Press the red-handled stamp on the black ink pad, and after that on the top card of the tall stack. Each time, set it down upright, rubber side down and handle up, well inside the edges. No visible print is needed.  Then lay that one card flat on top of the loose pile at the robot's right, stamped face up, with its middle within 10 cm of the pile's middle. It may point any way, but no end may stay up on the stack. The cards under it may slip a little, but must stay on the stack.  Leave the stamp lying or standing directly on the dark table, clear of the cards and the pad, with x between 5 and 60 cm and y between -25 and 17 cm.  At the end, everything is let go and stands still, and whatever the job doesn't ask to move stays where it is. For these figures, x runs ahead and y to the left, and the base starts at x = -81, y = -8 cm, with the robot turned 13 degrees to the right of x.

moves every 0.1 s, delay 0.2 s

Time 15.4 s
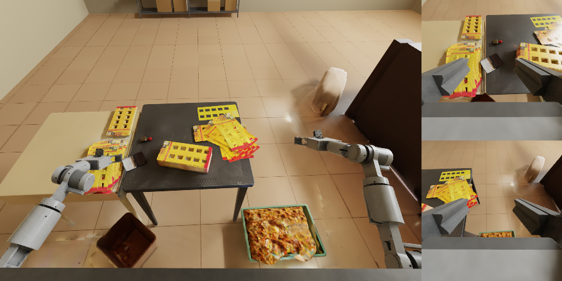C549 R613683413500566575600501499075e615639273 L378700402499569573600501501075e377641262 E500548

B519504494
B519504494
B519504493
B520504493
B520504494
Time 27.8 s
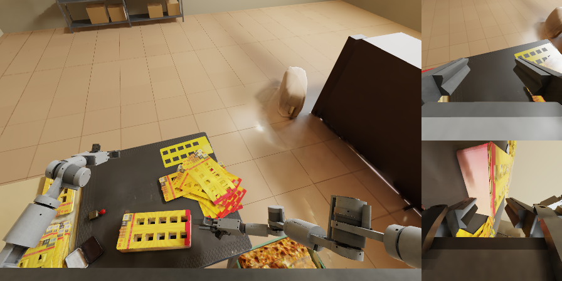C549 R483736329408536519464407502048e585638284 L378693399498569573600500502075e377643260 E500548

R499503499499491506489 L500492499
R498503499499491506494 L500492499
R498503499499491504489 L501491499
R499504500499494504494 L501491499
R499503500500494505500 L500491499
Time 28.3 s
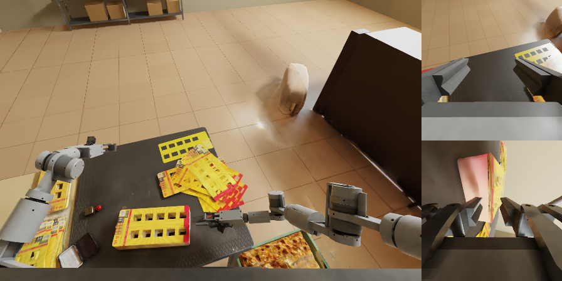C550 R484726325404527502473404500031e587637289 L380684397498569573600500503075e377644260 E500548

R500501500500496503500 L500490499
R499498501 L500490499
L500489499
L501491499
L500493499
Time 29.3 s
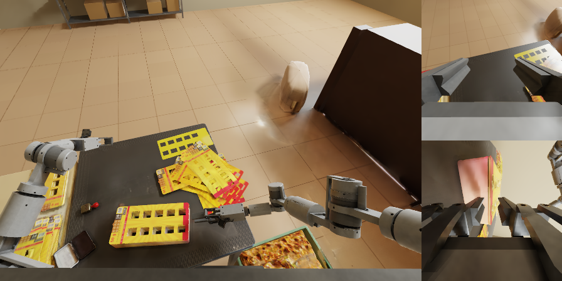C549 R482711327403522496478403498025e587629293 L379667400499569573600500501075e374637267 E500548

hold
R499501499e504501501
R496503497499499498500e513503501
R492502496499499497500e520504502
R492500496e526505499
R494497498501501498500e524505498
R496497498e522505497
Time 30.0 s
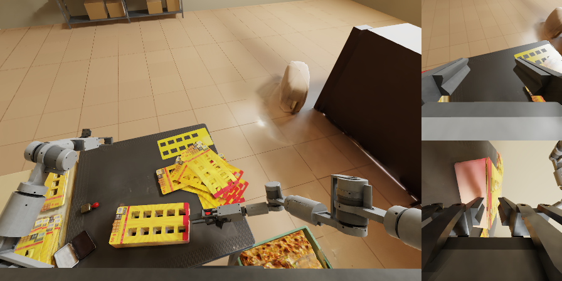C549 R479711326403524495476403499025e592629294 L379667400499569573600500501075e374637267 E500548

Re509502499
hold
hold
hold
hold
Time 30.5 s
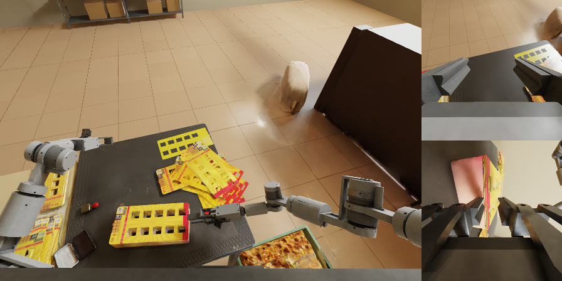C549 R478710326404526496474403499025e598630294 L379667400499569573600500501075e374637267 E500548

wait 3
L504507499498503502500e498500502
L516525495492510506500e493498509
L527548486484518511500e486494517
L527566473478525517500e480491523
L515576459473530521500e477488527
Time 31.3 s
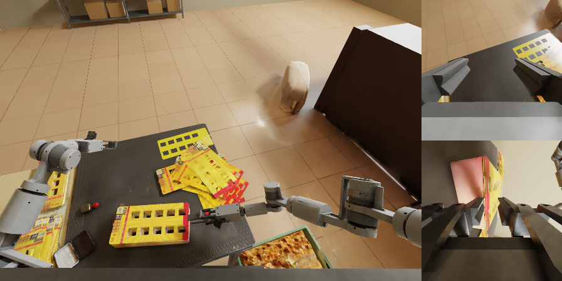C549 R478710326404526496474403499025e598630294 L384674398502575566599507489075e372636270 E500548

L495578444469532522500e476485529
L470570434467531522500e475483529
L448555429467527522500e475481527
L436537432468522520500e478481525
L435521441472517516500e482483521
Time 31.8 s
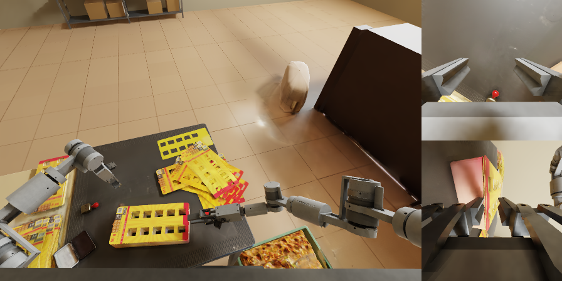C549 R478710326404526496474403499025e598630294 L381713369490598517568519429075e360628285 E500548

L445508455479512512500e486487514
L466501474487506507500e492492508
L487500491496501503500e498498503
L498500499
hold
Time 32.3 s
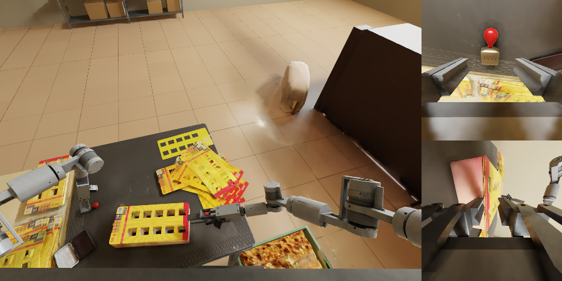C549 R478710326404526496474403499025e598630294 L355721346468593483545500411075e353621294 E500548

hold
hold
L499506500499501501492
L500511501498503502492
L501512501499503502489
L500512501499502502500
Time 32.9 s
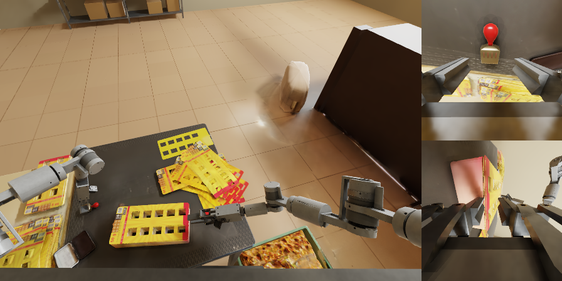C549 R478710326404526496474403499025e598630294 L354722345466592483544500410070e354621294 E500548

L500512500499502501500
L501512501499502501500
L500507501499501501460
L500502501500500500460
L500501500500500500460
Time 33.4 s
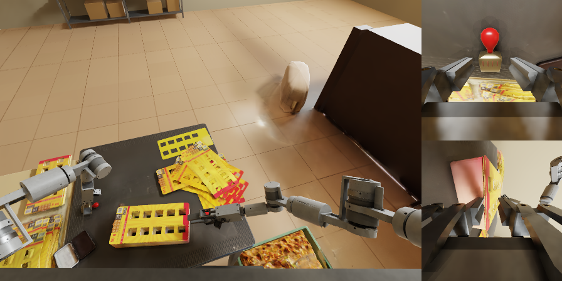C549 R478710326404526496474403499025e598630294 L354728345463591482541499409056e358622296 E500548

L501501500500501500464
L500501500500500500464
L499500500500500500464
hold
hold
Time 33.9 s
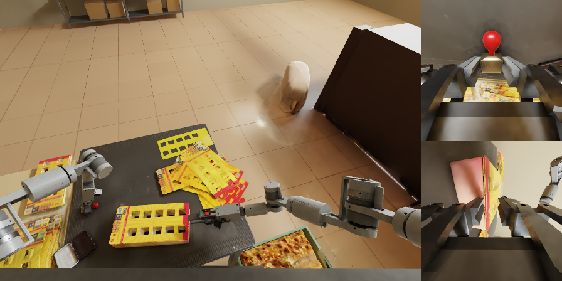C549 R478710326404526496474403499025e598630294 L354728346462591482540499409037e357622295 E500548

L501489500506500495490
L501477501512500491490
L498482496513500490490
L499491493514500489490
L499494491515499489490
L499494490515499490490
L499494490515500490490
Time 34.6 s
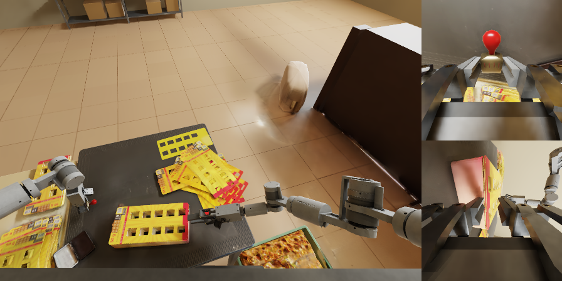C549 R478710326404526496474403499025e598630294 L356721345480598504542513410037e340620275 E500548

L500494490516500490490
L500494490516499491490
L500494490516500491490
L501493490516500491490
L500493490516500492490
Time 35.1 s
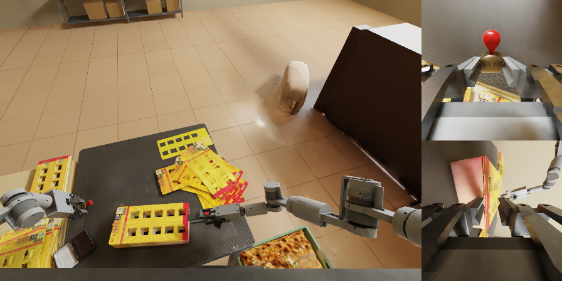C549 R478710326404526496474403499025e598630294 L356717342499594534547531417037e329614245 E500548

L501493489516501492490
L502493490516501492490
L501493490517501493490
L501493490517502493490
L501496493509501496490
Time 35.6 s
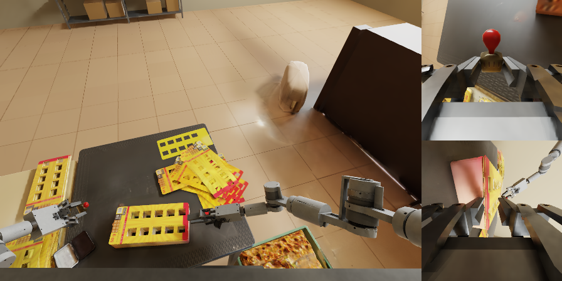C549 R478710326404526496474403499025e598630294 L358712339514577562552548429037e332608220 E500548

L500499498
hold
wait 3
L499501500501500499490e500500500
L497502499502498497490e502501499
L494505498502494494490e506503497
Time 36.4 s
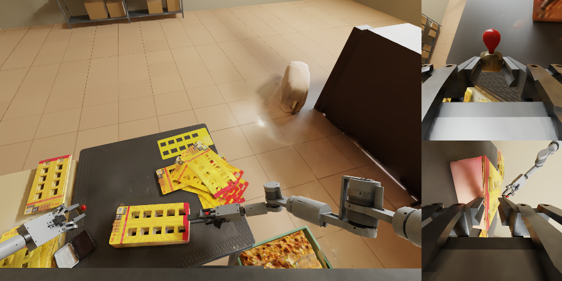C549 R478710326404526496474403499025e598630294 L358711336519568570554553434037e336607212 E500548

L492507497503493492490e509505496
L492508493505492490490e511506495
L494509489505492488490e515508493
L497510484505491485490e516508493
L500509479505493485490e516507493
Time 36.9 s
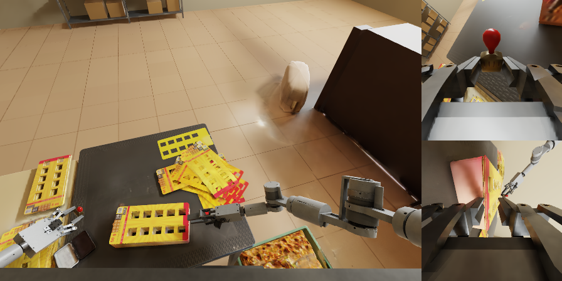C549 R478710326404526496474403499025e598630294 L355714334520561576569547445037e339609210 E500548

L504508474503493483490e516506493
L509507470503494483490e516506493
L512506468502494482490e516506494
L514504468501495483490e515505494
L515502471501496485490e513505495
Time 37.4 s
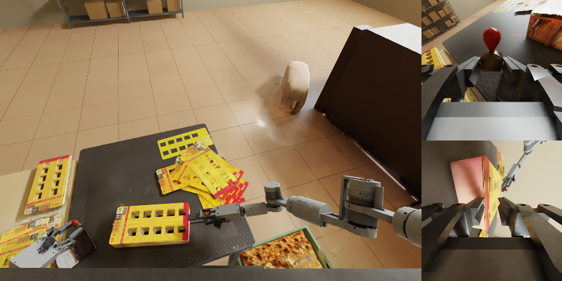C549 R478710326404526496474403499025e598630294 L357718321526550583588524458037e348612206 E500548

L513501475501497486490e511504497
L510500480501498490490e508504498
L506499489501498495490e505501498
L501499497e502500499
hold
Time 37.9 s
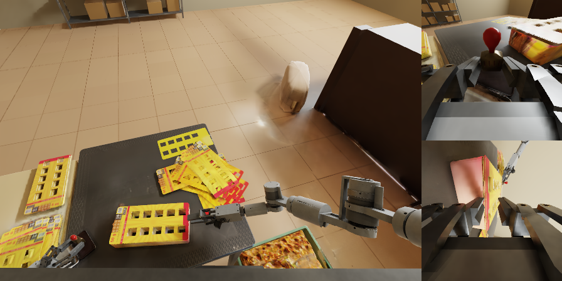C549 R478710326404526496474403499025e598630294 L364719307532542585593501464037e354614204 E500548

hold
hold
hold
hold
hold
hold
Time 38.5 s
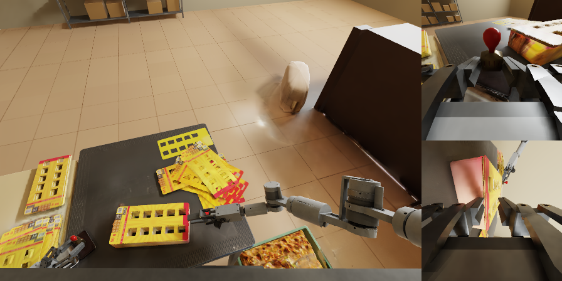C549 R478710326404526496474403499025e598630294 L364719307532541585593500464037e354615204 E500548

L500502499
L500503498
L500503499
L500504499499501500490
L500503499
L499503499
L500504499
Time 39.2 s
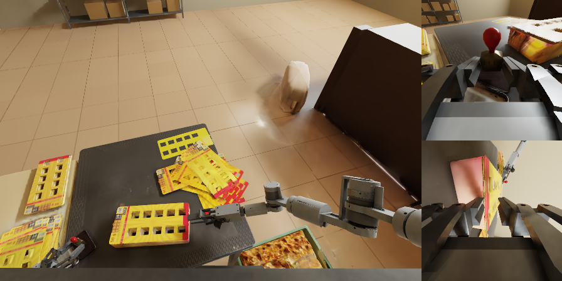C549 R478710326404526496474403499025e598630294 L364720306532542585593500464037e354615205 E500548

L500504500
L500503500
L500502499
L500503500
L500504500
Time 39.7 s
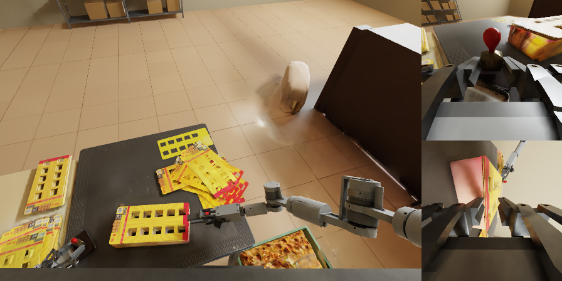C549 R478710326404526496474403499025e598630294 L364722305533542585593500464037e354616206 E500548

L500504500
L500504501
L500500500
L500500500
hold
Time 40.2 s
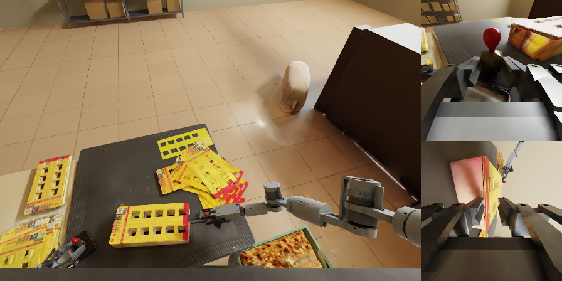C549 R478710326404526496474403499025e598630294 L364723306533541585593500464037e354617208 E500548

hold
L500502500
L500504500
L500503500
hold
L507486502500503500490
L515471504500507500490
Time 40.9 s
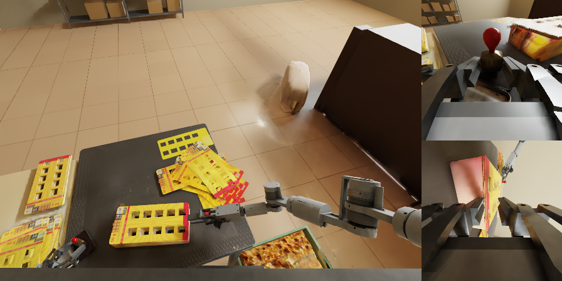C549 R478710326404526496474403499025e598630294 L364723306533541585593500464037e354617207 E500548

L527469507500507500490
L537472511500506500490
L540473512500505500490
L539473512500505500490
L522485506500503500490
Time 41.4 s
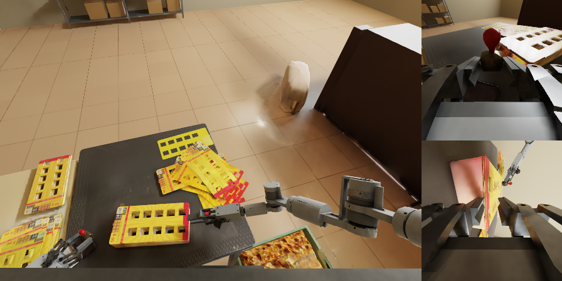C549 R478710326404526496474403499025e598630294 L378709311542541581589500454037e351610200 E500548

L505497501
hold
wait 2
L521503508499502500490e502506505
L567506524499508500490e509520517
L599502534501512500490e516529526
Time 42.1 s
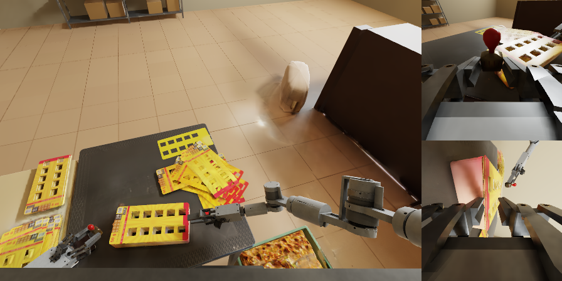C549 R478710326404526496474403499025e598630294 L387705313545542579587500451037e352608198 E500548

L582497527501509500490e514523522
L536497512501504499490e506510510
L505500502
hold
hold
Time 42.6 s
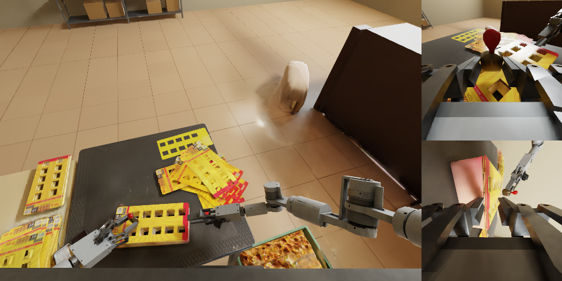C549 R478710326404526496474403499025e598630294 L420705323555541573580500440037e357617206 E500548

hold
L500502500
L500504500
L500504500
L500503501
L500503500
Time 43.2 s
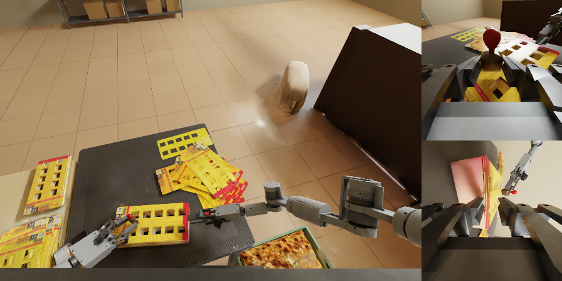C549 R478710326404526496474403499025e598630294 L420706323555541573580500440037e357617206 E500548

L500503500
L500503500
L500504500500499501490
L500504500
L500503500
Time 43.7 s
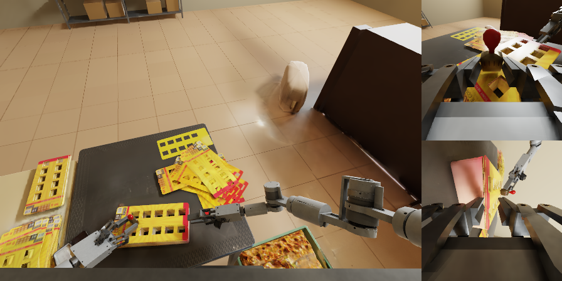C549 R478710326404526496474403499025e598630294 L420707323555541573580500440037e358618207 E500548

L500503500
L500504500
L500500500
L500500500
hold
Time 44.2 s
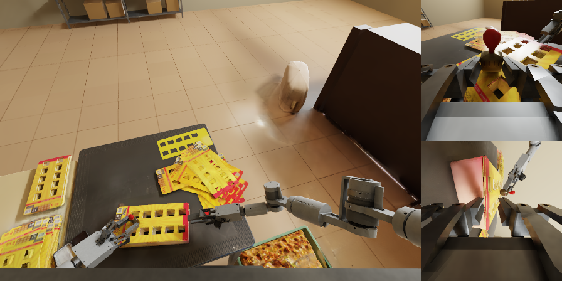C549 R478710326404526496474403499025e598630294 L420708324554541573580500440037e359618207 E500548

hold
L500502500
L500504500
L499503499
L500502499
L491486501500498500490
L483471503500495500490
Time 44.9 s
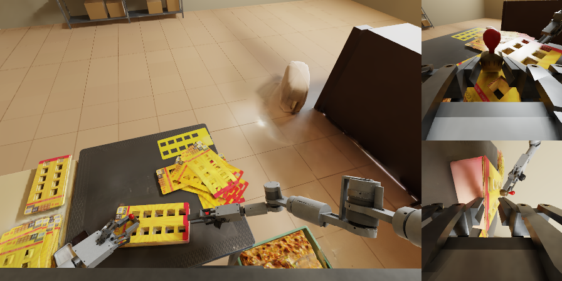C549 R478710326404526496474403499025e598630294 L420708324554540573580500440037e359618206 E500548

L471470505500495500490
L461473507500496500490
L458473509500497500490
L459473508500497500490
L476485504
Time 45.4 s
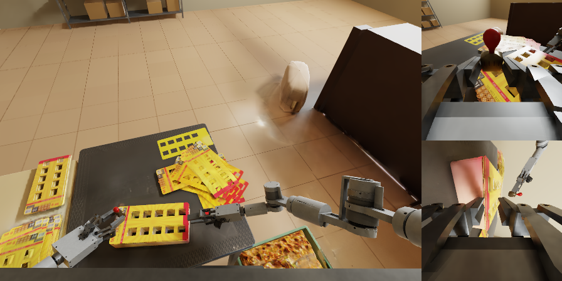C549 R478710326404526496474403499025e598630294 L406695327549541577584500446037e353611201 E500548

L494497501
hold
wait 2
L498504501e501502501
L492516502500499501490e503508506
L484530505e504514513
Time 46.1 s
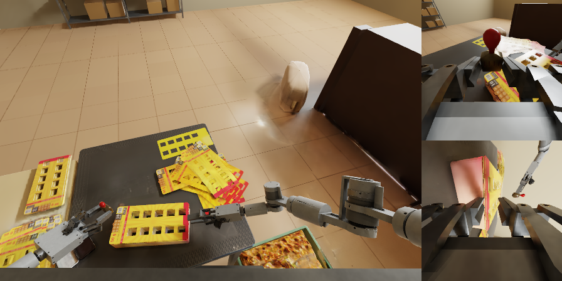C549 R478710326404526496474403499025e598630294 L397690329547541578586500449037e346607201 E500548

L477539507500498500490e506520519
L474542508500497500490e508522522
L474542507500497500490e509522524
L474538506500497500490e509521525
L478531506500496499490e508518523
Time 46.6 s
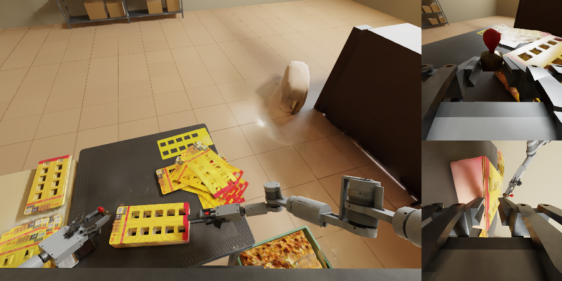C549 R478710326404526496474403499025e598630294 L386709331544542579587501452037e349615209 E500548

L484523505501497499490e507514519
L492513503e504509512
L498505502e502503504
hold
hold
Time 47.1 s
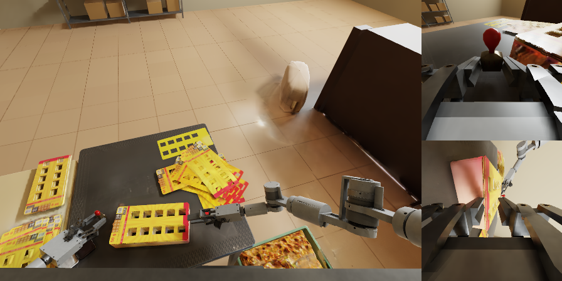C549 R478710326404526496474403499025e598630294 L377721333540542582590500456037e353623219 E500548

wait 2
L500502500500499500490
L499503500
L500504500
L500504500
L500502500
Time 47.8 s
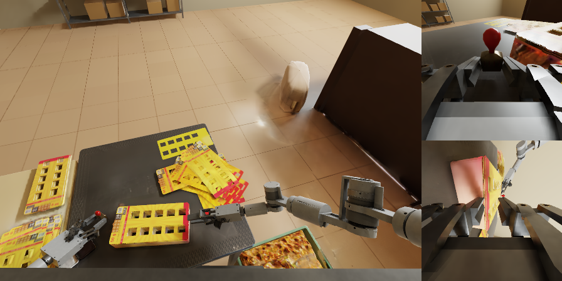C549 R478710326404526496474403499025e598630294 L378722333540542582590500456037e354623219 E500548

L500503500
L500504500
L500504501
L500503501
L500503500
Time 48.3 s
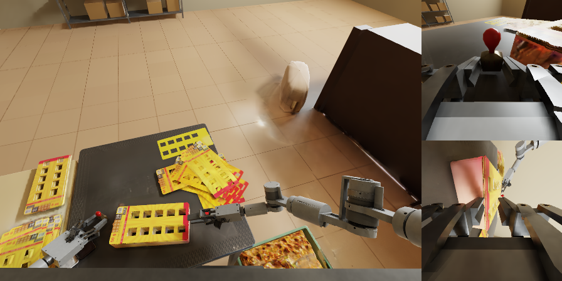C549 R478710326404526496474403499025e598630294 L377724333540542582590500456037e354624221 E500548

L499504500
L500503500
L500503500
L500504500
L500500500
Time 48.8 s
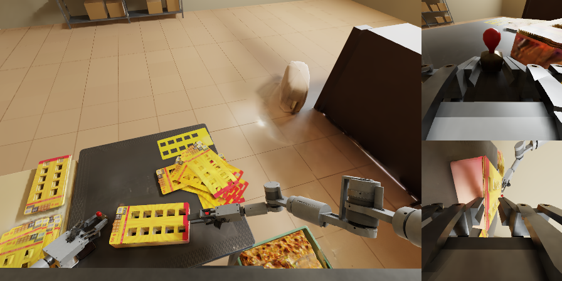C549 R478710326404526496474403499025e598630294 L377725333540541582590500456037e354625222 E500548

L500500500
L500502499
hold
L500501500500500500524
L500501500500500500524
L499501500500500500522
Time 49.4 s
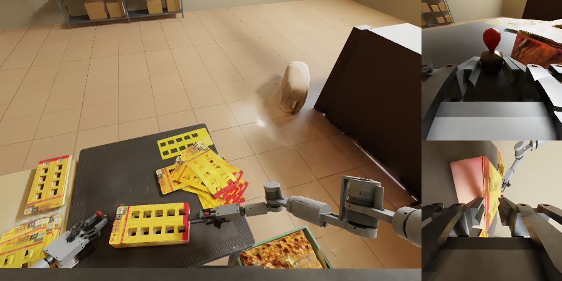C549 R478710326404526496474403499025e598630294 L377725333540541582590500456038e355625222 E500548

L500501500500500500507
hold
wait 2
L500487500
L500474500
L500470498500501500500
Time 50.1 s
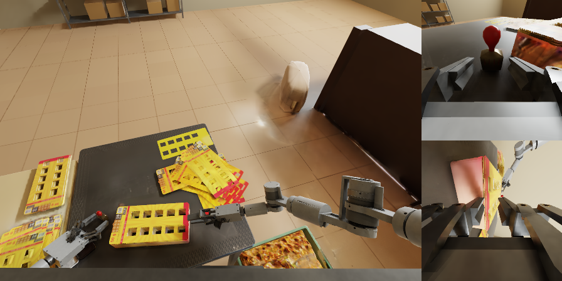C549 R478710326404526496474403499025e598630294 L377724334540541582590500456059e354624221 E500548

L499471498
L503471497500502500490
L508470495500502500490
L519473491500503500460
L530475488500504500460
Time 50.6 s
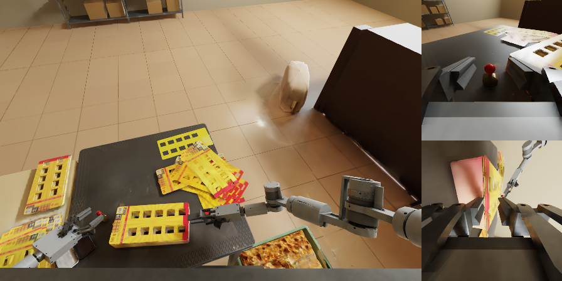C549 R478710326404526496474403499025e598630294 L379708333541541581589500455052e349616211 E500548

L518487493499502500465
L504498497499500500484
hold
hold
hold
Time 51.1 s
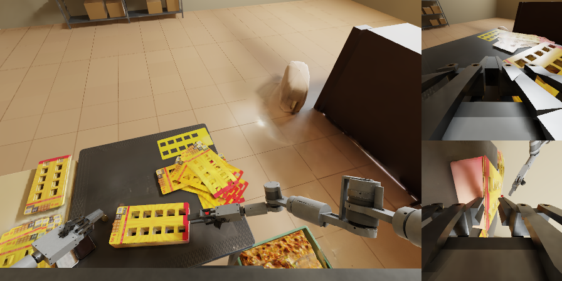C549 R478710326404526496474403499025e598630294 L387700330545541579587500451000e348611205 E500548

hold
L519508493500502500500e506504500
L556520480500506500500e520510498
L562521477499506500500e523510497
L531509489e512505498
L505502498
hold
